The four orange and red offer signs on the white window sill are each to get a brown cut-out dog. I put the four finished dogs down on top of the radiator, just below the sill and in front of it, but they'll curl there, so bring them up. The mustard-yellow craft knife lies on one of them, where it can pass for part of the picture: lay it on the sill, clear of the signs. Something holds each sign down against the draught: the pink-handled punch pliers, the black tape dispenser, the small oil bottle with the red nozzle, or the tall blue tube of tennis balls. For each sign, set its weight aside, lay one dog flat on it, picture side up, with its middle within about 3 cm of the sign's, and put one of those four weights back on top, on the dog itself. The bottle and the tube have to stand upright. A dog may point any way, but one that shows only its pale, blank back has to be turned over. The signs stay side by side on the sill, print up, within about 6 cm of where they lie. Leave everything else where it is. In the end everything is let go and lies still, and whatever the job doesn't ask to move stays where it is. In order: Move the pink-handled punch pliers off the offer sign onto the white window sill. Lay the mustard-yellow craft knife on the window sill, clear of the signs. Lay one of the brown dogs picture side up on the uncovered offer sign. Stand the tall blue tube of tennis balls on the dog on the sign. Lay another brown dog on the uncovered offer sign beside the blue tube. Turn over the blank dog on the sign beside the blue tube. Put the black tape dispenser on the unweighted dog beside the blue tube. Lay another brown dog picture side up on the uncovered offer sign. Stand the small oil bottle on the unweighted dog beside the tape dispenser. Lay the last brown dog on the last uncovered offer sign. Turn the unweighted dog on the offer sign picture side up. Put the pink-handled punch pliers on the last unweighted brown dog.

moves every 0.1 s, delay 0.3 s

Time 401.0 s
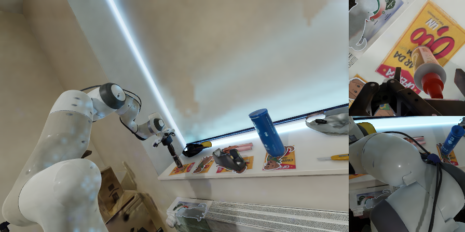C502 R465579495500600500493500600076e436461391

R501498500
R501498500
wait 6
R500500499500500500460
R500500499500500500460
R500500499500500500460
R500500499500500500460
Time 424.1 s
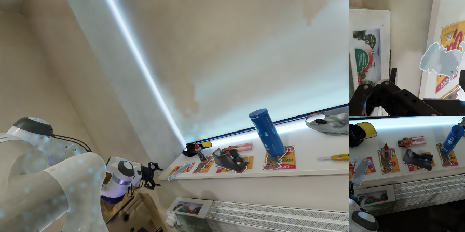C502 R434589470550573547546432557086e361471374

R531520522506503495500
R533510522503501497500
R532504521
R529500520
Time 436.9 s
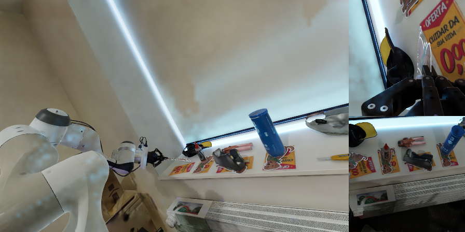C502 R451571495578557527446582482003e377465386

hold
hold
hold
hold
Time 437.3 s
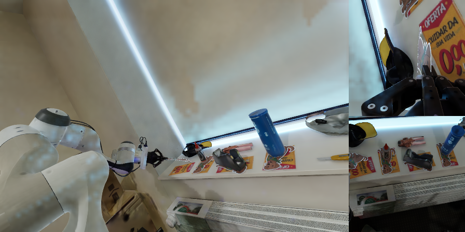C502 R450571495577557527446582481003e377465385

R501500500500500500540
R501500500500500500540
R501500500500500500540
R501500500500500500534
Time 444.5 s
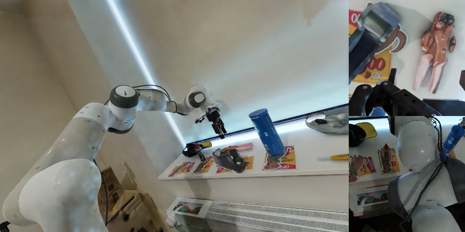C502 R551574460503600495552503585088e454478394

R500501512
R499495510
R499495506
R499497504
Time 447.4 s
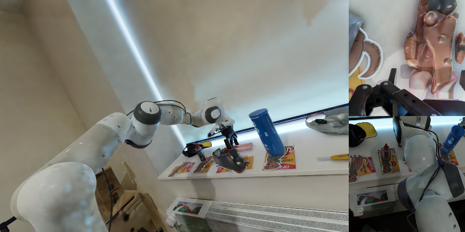C502 R557599463499600500563501577088e465500393

hold
hold
hold
hold
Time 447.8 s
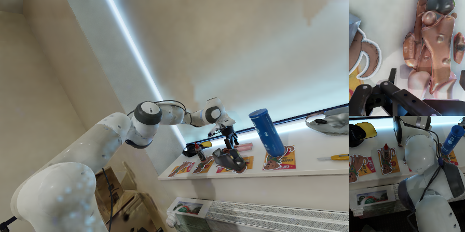C502 R557600463499600500563500577088e465500393

R500499498499499499460
R500499499500499499460
R499500499500500499460
R498500499500500500460
R497501498499500501460
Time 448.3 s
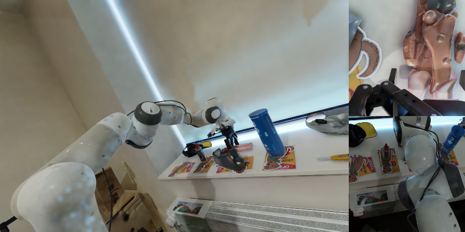C502 R557600463500600500563500578079e465501393

R497501498499500501460
R497501498499500501460
R497501498
R497500498
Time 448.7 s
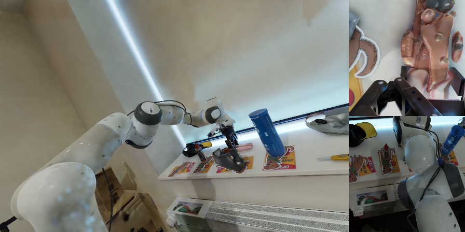C502 R558600464500600500562500578062e465500393

R497500498
R497500498
R496487498
R496474498
R491452501500496500490
R489431505501492500490
R484415508502488500490
R480407508502487500490
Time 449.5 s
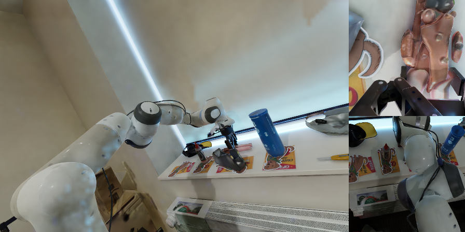C502 R556598463500600498561502579062e464497394

R478406508502486500490
R477410506502485500490
R476414507502484500490
R475418508502484500490
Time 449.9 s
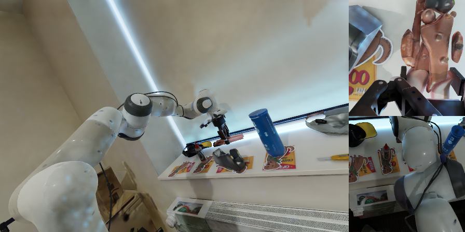C502 R551576466500600498550502587062e459486393

R471422511502483500490
R466425514503482500490
R458432518503482499490
R451438521503481499490
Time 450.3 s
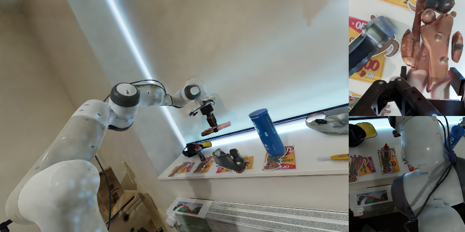C502 R542554469499600497534503594062e453473391

R442449525503481500490
R437457526503481500490
R434468527503482500490
R434476527503483500490
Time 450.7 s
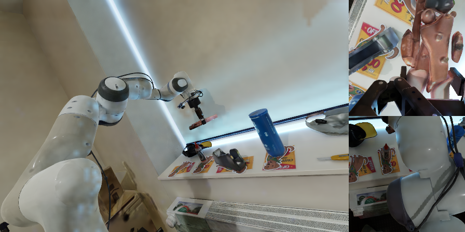C502 R531540474500600497518503598062e447465390

R434486527504483500490
R436492528504483499490
R440502528505482499490
R442509528505481499490
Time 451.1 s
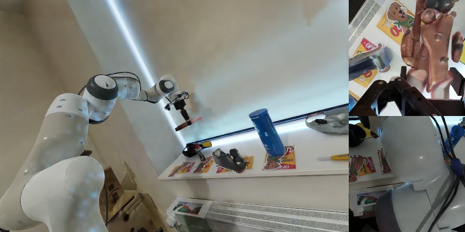C502 R509534482499600496499504600062e437458388

R448520527505481499490
R454527526505481499490
R462536523505482499490
R470543522505483499490
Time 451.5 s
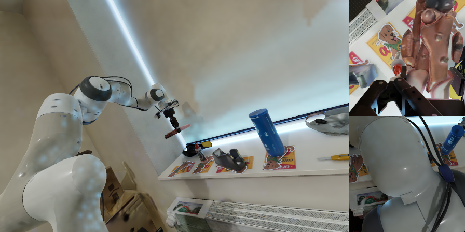C502 R487539489499600495480505598062e430455388

R478550521505484499490
R484555521505484499490
R487557522505485499490
R487557523505485499490
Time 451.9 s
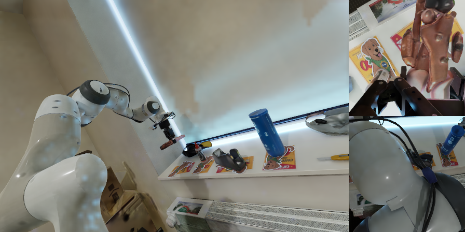C502 R470557494499600495459504591062e425457391

R490552523506487499490
R493547523506490499490
R500536521506494500490
R505528519505497500490
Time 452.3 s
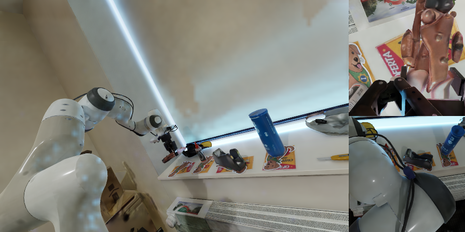C502 R464576495500600495446504584062e424463395

R509515519506499500490
R510506520506501501490
R510500521506501501490
R510498521506501501490
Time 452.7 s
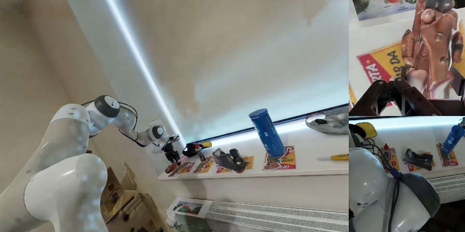C502 R460592496501600494439505579062e423470400

R509498522506501501490
R509499522506502501490
R509500522506502501490
R509501522507502501490
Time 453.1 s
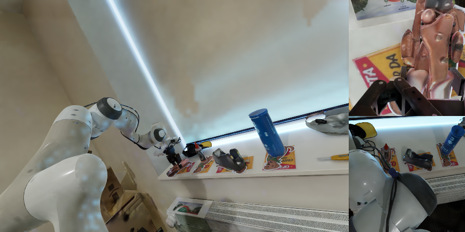C502 R461596495501600494439505579062e424472401

R509498522507502501490
R508496521506502501490
R508496520506502501490
R508496520506502501490
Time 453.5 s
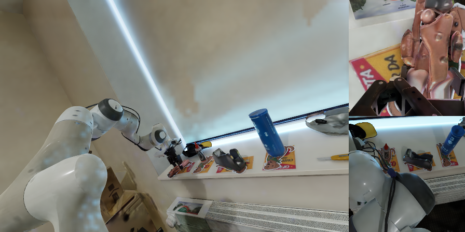C502 R461598496501600494439505579062e424473402

R508496520506502501490
R508496520506502501490
R507496517505502502490
R504496512503501502490
R502495507
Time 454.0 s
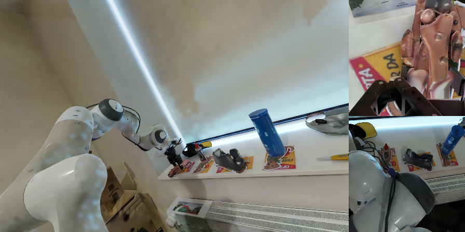C502 R462598497502600496439504579062e424474402

R499496503
R497497500
R496498498
R497499497
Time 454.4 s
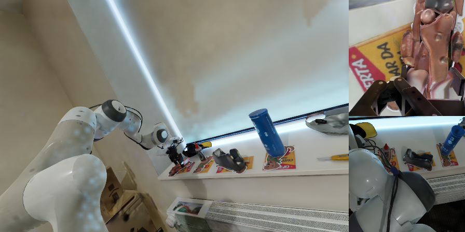C502 R464598501500600500440500580062e426476402

R498499496
R499499496
R499499497
R500498497
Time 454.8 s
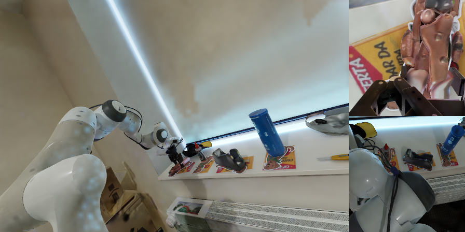C502 R463598502500600500440500580062e426476402

R500498498
R500498498
R500498498
R500498499
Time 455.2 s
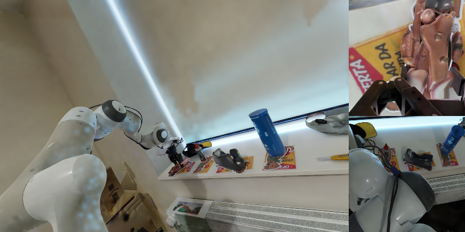C502 R463598501500600499440500580062e426476402

R501498498
R501498498
R500498498
R500499499
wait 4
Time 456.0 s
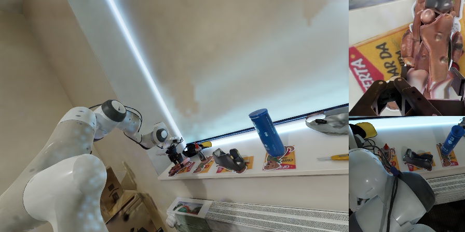C502 R463597501500600499440500580062e426476402

R500500499500501500520
R500500499500501500520
R500499500501500500520
R500500500501500499514
R499503499
R499506498
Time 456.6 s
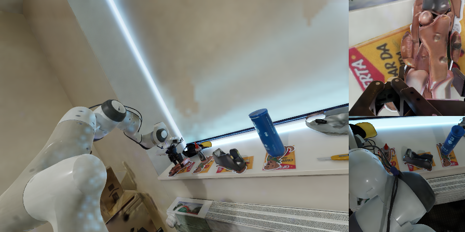C502 R463597501500600500440500580080e426475402

R500507499
R502506501
R502504502
R502502502
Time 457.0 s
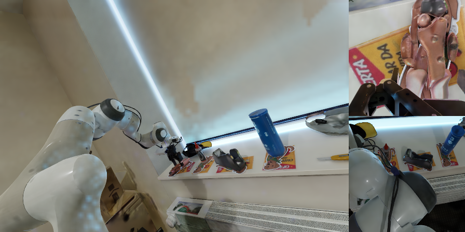C502 R462596501500600499440500580082e426474402

R502502502
R501502502
R501491502
R501480502
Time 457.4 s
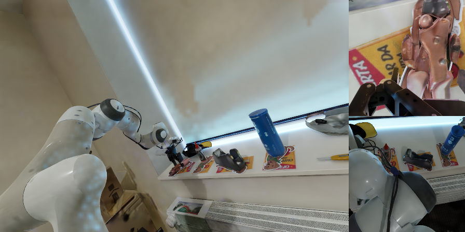C502 R463597500500600500440500580082e425474402

R499461500
R497444498
R491433489
R486430479
R484440473497501500500
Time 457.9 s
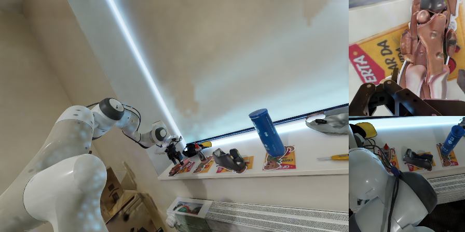C502 R463593502501600502440499580082e425472401

R484451471496501500500
R488470475496501500500
R494485481497501500500
R498495486497501499500
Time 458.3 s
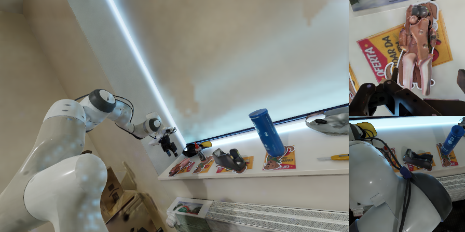C502 R460574501500600503439498580082e423462395

R501499490497501499500
R501498492
R501497494
R501496495
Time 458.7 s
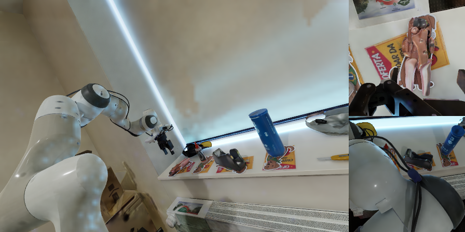C502 R458569497499600502440498580082e422457391

R499496496
R499496497
R498497498
R499499499
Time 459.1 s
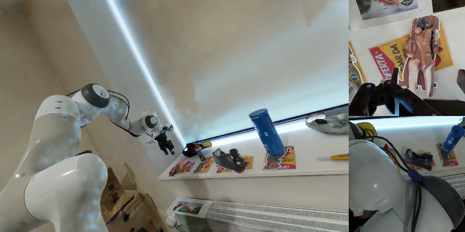C502 R458569496500600500440500580082e422457391

hold
hold
hold
hold
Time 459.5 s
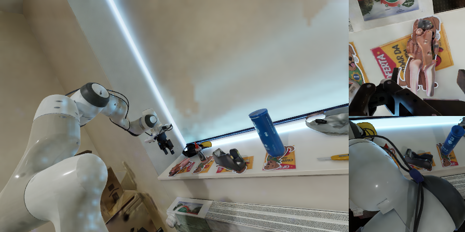C502 R458568495500600499440501580082e422456390

hold
hold
hold
hold
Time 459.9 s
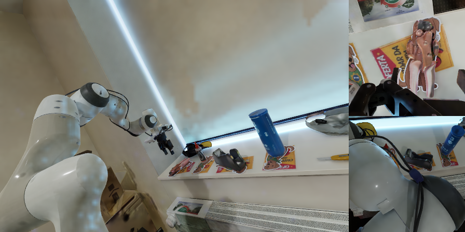C502 R458568495500600499440501580082e422456390

hold
hold
hold
hold
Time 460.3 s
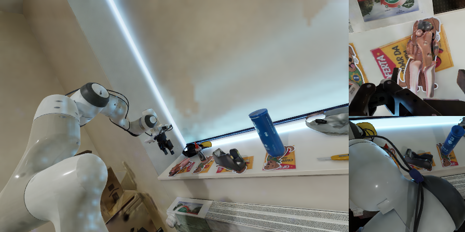C502 R458568495500600499440501580082e422456390

hold
hold
hold
hold
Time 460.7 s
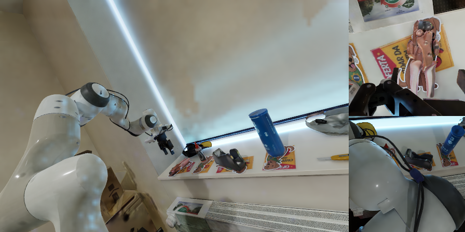C502 R458569495500600499440501580082e422456390

hold
